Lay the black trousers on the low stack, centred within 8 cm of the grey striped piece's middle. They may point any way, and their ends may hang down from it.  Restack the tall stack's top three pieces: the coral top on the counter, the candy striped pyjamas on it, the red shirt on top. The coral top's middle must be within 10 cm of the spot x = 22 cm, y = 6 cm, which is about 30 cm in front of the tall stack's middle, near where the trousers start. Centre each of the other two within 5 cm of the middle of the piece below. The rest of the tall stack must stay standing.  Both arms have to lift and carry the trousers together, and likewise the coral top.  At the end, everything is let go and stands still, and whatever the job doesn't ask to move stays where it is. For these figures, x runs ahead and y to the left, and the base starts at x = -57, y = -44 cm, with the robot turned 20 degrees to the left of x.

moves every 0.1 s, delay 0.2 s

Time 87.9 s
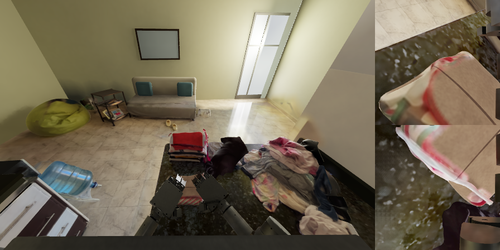C535 R525663332507596529512528405042e606643234 L485663330489595529510472596043e394637253 E500534

R500472543 L503472546
R501471545 L503471546500501499500
R501471545 L503471546
R501472545501501500500 L503472546
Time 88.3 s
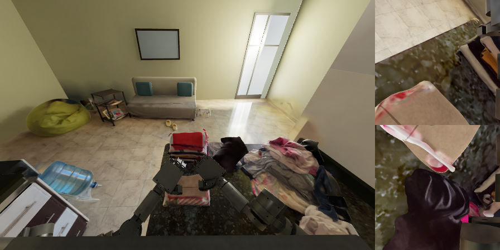C535 R525651349507596528512527405043e609641257 L485652348488595528510473596043e398635262 E500534

R501471545 L503472545
R501471544 L503471546500501499500
R500470544500501500500 L503471546
R500471543 L503472545e515481528
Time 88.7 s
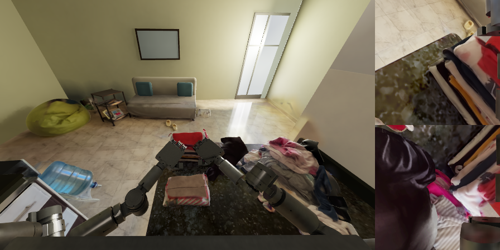C535 R526639368508595529511528405043e609632279 L486640368489595529511473596043e403629274 E500534

R500471545 L503470546e516478528
R501474539 L503474539500501499500
R500478532e502465530 L503477533
R500488517e502478518 L502488518
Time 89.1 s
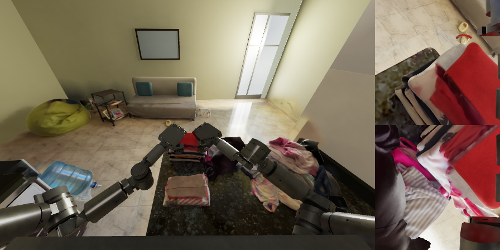C535 R526628387509596528510527404043e609619295 L487628387490595529511472596044e408621286 E500534

R502496506 L501496504
hold
hold
hold
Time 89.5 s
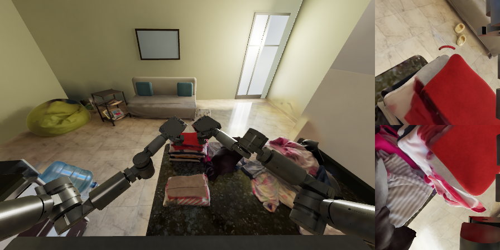C535 R526623393508595529510528404043e609611301 L487623394490595529511472595044e411617290 E500534

hold
R500506501 L500507501
R499511503 L500513502
R500514504 L500515502
R499514503 L500515502
R500515503 L500515502
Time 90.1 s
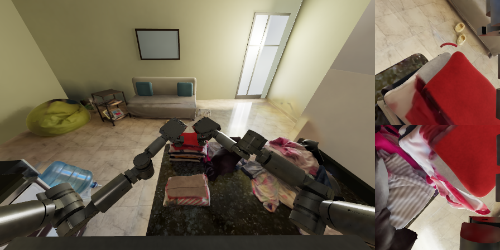C535 R526626394509595529510528404043e609612301 L487626394491595529511472595044e414619287 E500534

R500514503e503505506 L500514502
R500513503e503502505 L500513502e521514487
R501514504 L500515503e548510472
R500514504 L503516500e543501476
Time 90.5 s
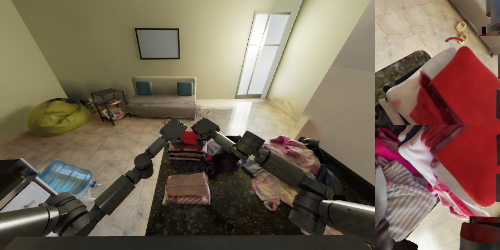C535 R522625391508596528509527404043e603608296 L484624392489595529513472595044e415618281 E500534

R499514503 L504516499498500496500
R500514503 L501515502
R500513503 L502513501
R500513503 L501512501
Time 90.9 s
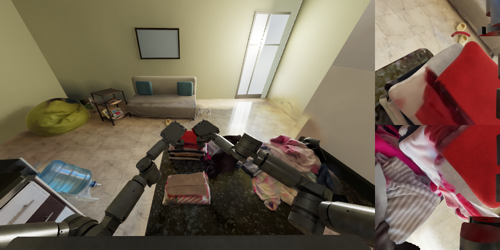C535 R523629393509595528508528404043e602609295 L484629393490595530513472595044e430619273 E500534

R499514503 L500513502
R499514503 L501514502
R499514503 L501513502
R500514503 L501513502
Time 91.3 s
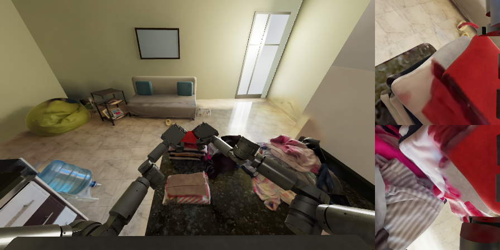C535 R523635394509595529508528404043e600612293 L484635394490595530513472595044e434617272 E500534

R500513502 L500512502
R499510501 L501510501
R499508500 L500508500
R499508500500500499492 L500507500499500500492
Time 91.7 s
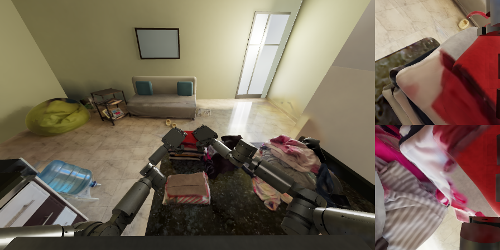C535 R523640396509595529508528404043e597614291 L484640395490595529513472595044e437615272 E500534

R500506500500500499492 L500505500500500500492
R500505500500500500494 L500505500500500500496
R500505500500500500494 L500505500500500500493
R500505500500500500491 L500504501500500500495
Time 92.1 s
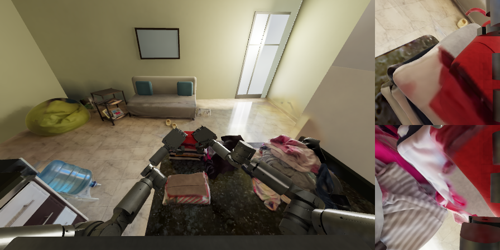C535 R522642396510595530509529405031e595615290 L485642395491595530514472595030e438614273 E500534

R500505501499500500492 L500504501499500499492
R500506501499500500495 L500505502500500500496
R501505502500500500493 L500506502500500500493
R500506501500500500495 L500505501500500499495
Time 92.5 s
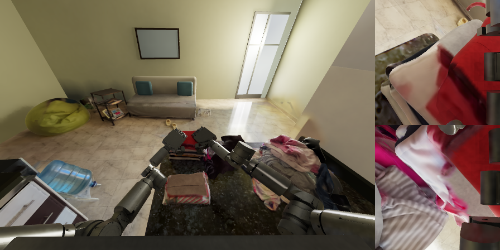C535 R522643396509595529509528405014e594615289 L485643395491595530514471595013e438614273 E500534

R500506501500500500493 L499504501500499500491
R500504501 L500504501
R501503501 L500503500
R501503500
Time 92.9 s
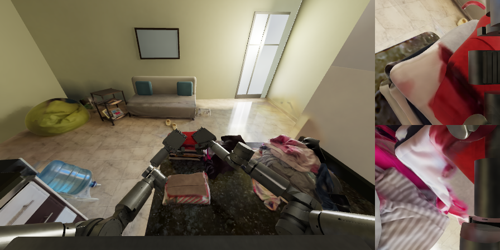C535 R521644396508595529509528405000e592616289 L485645396491595530513471595000e439613274 E500534

R501502500
hold
hold
R500495500 L500494500
R501488500 L500488500
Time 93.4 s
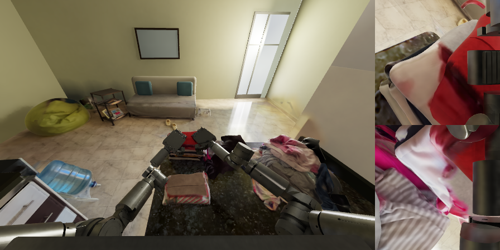C535 R521645396508595529509528405000e592616289 L485645396491595530513471595000e439613274 E500534

R502479501 L499480501
R502473502 L499473502
R500467505 L499467505
R500464507 L498464507
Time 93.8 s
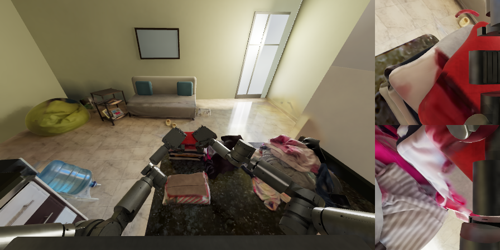C535 R522641396509596528509527404000e595614291 L485641395492596528512473595000e438614273 E500534

R501478505 L498478505
R501494502 L498495503
hold
Le495500502
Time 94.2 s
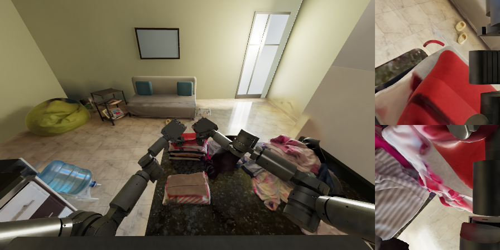C535 R522628398509595529509528405000e600605298 L484628398491595529513472595000e433615276 E500534

Le495500502
hold
hold
hold
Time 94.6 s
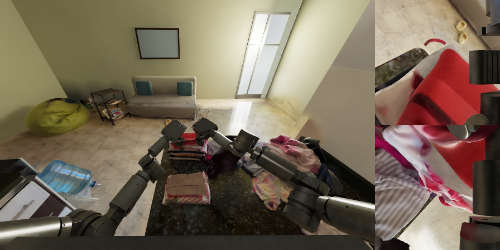C535 R522628398509595529509528404000e600605298 L484629398491595529513472595000e432615277 E500534

hold
hold
hold
hold
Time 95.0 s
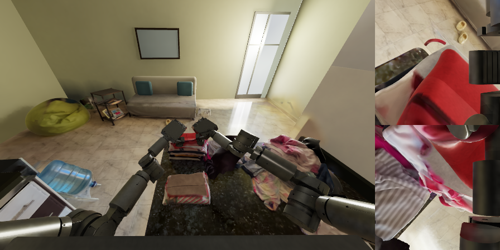C535 R522628398509595529509528404000e600605298 L484629398491595529513472595000e432615277 E500534

R500497494 L497496494500500500514
R500493488 L495491489500500500507
R500487480 L491486484501500502509
R501492486 L492491487501500502506
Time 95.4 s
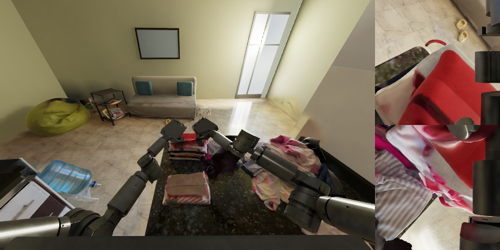C535 R522627397509595529509528404000e601605298 L484627396492596528512473595006e427616278 E500534

R501491484 L485488485502500503500e431484531
R500484476 L487481475500500500510
R500481472 L481480474500499502510
R500481472e511498501 L485480472499500500514
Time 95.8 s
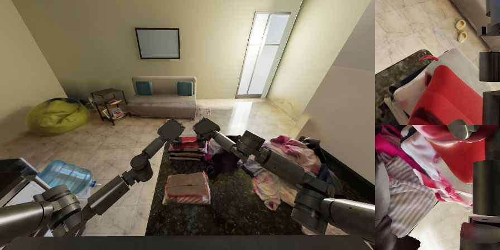C535 R522623389510595528509528404000e605606297 L481621388491595529513472595014e403615286 E500534

R500482472e509498501 L487479472500500500510
R500481472 L486479473500500500513
R500481472 L487480472499500500510
R501485476 L489483476499500500511
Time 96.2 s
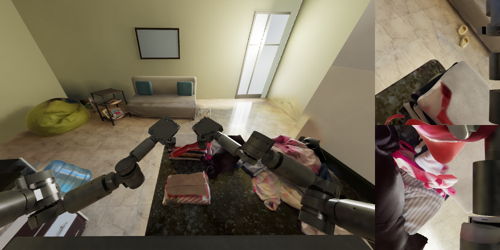C535 R522614377509595528509528404000e609606297 L474612376491595529513472595031e387608291 E500534

R500487480 L491485480500500500508
R500493490e496506497 L495492490
R500498497e497506496 L499499498
hold
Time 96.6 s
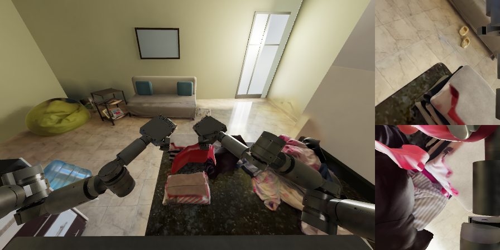C535 R522607368510595529509528404000e610606297 L470604367491595529513472595043e380605292 E500534

hold
hold
hold
hold
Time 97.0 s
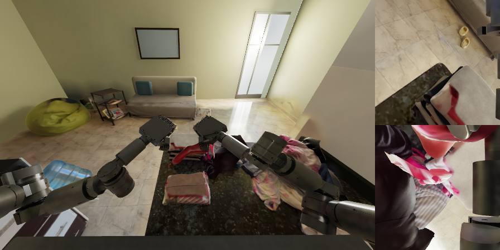C535 R522607367510595529509528404000e609607296 L470604367491595529513472595044e380604292 E500534

hold
hold
hold
hold
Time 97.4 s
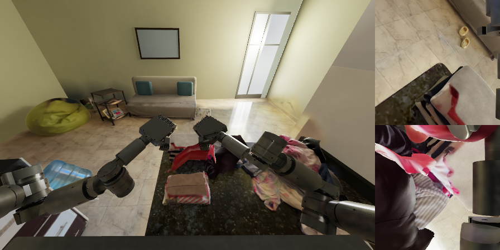C535 R522607367510595529509528404000e609607296 L470604367491595529513472595044e380604292 E500534

hold
hold
hold
hold
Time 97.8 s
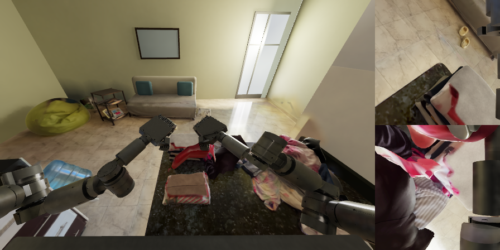C535 R522607367510595529509528404000e609607296 L470604367491595529513472595044e380604292 E500534

hold
hold
hold
hold
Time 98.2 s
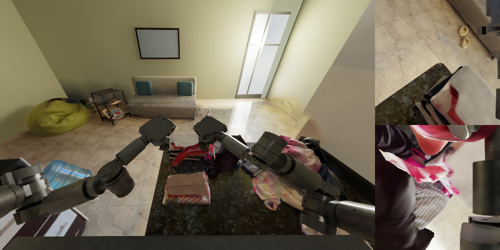C535 R522607367510595529509528404000e609607296 L470604367491595529513472595044e380604292 E500534

hold
hold
hold
hold
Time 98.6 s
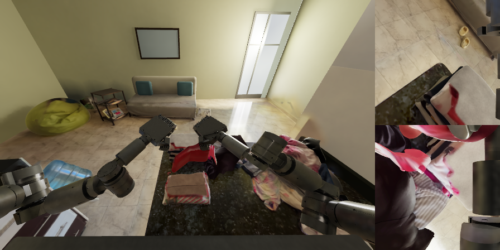C535 R522607367510595529509528404000e609607296 L470604367491595529513472595044e380604292 E500534

hold
hold
hold
hold
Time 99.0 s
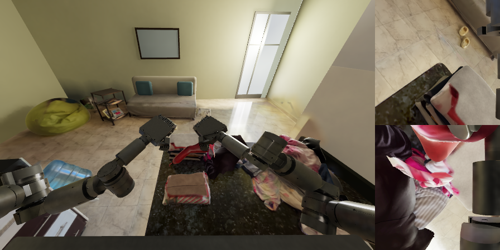C535 R522607367510595529509528404000e609607296 L470604367491595529513472595044e380604292 E500534

hold
hold
hold
hold
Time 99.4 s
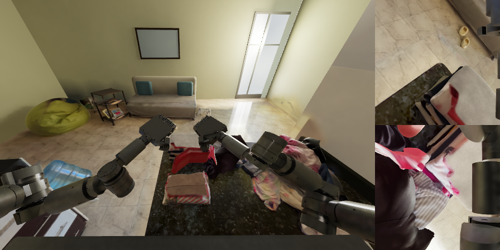C535 R522607367510595529509528404000e609607296 L470604367491595529513472595044e380604292 E500534

hold
hold
hold
hold
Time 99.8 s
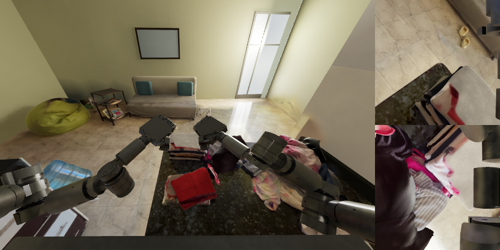C535 R522607367510595529509528404000e609607296 L470604367491595529513472595044e380604292 E500534

hold
hold
hold
hold
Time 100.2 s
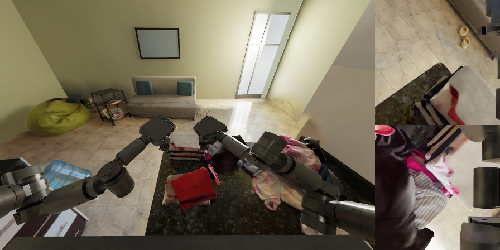C535 R522607367510595529509528404000e609607296 L470604367491595529513472595044e380604292 E500534

B497497503
B493493505
B490490507
B488487509
B487486509
B486486510
B486486510
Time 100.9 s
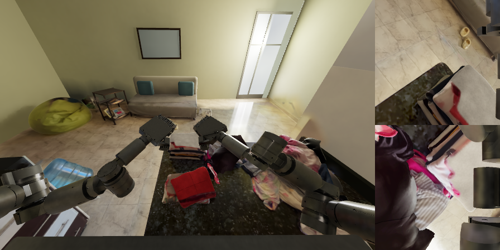C535 R524605370509595529511528405000e612605300 L472602368490595529511472595044e383602292 E500534

B486486510
B486485510
B487485510
B487485510
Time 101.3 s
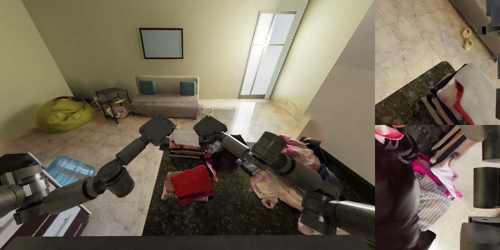C534 R523604371510595529510528404000e610603300 L471600370490595529512472595044e382601295 E500534

B487485510
B486486510
B486486510
B486486510
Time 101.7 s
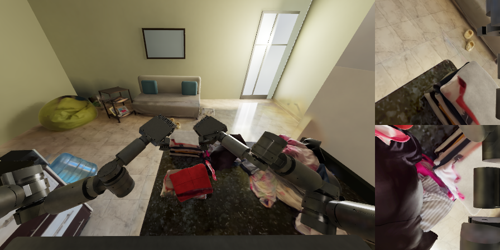C534 R523606369510595529510528404000e611606298 L471603368490595529512472595044e382603293 E500534

B486485510
B486485510
B486485510
B486485510
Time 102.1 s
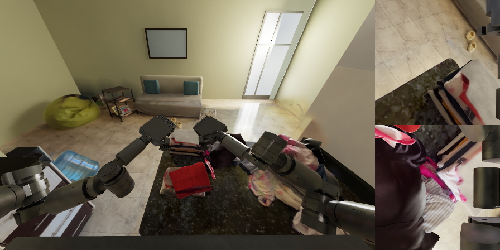C534 R523606371510595529510528404000e611605301 L471602370490595529512472595044e382602294 E500534

B487486510
B487486510
B487486510
B486486510
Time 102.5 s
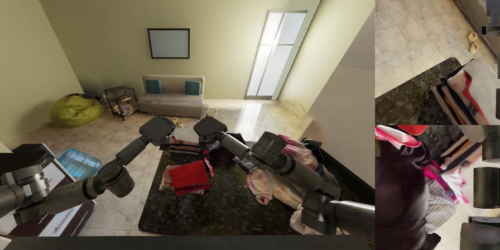C534 R524608372509595529513528405000e614608305 L472605370489595529509472596044e386605291 E500534

B486485510
B486485510
B486485510
B486485510
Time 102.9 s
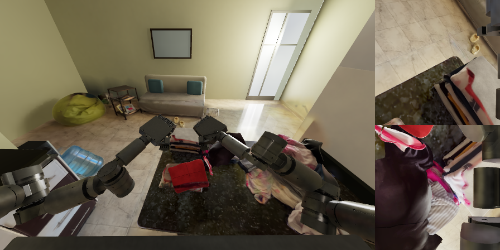C534 R523606371510595529510528404000e611606301 L471602370490595529512472595044e382603294 E500534

B486486510
B486486510
B486486510
B487486510
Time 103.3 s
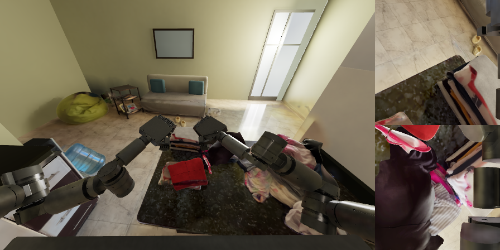C534 R526602370509595529511528405000e615602301 L474599369490595529511472595044e386599293 E500534

B487485509
B490489507
B493492504
B496496502
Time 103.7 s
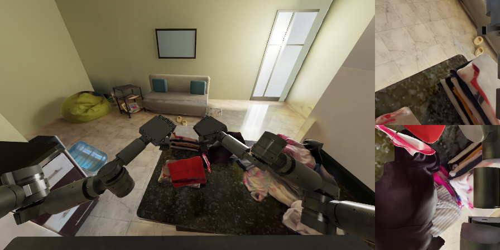C534 R523605371510595529510528404000e611604301 L471601370490595529512472595044e382602294 E500534

hold
hold
hold
hold
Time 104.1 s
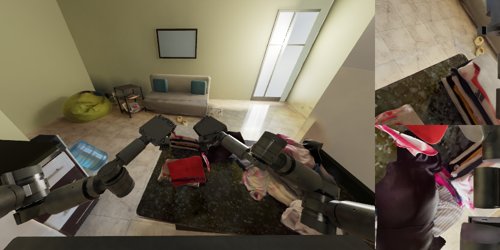C534 R521606368510595529508528404000e608606296 L469602368491595529513472595044e379603293 E500534

R500505498500499500514 L501505497
R500509495500498500507 L503510493500499500500
R501511494 L504512492
R501507496 L503507495
R501508496500499500511e499512491 L503507495500499500500
R501510495500498500509e500514489 L504510493500498499500
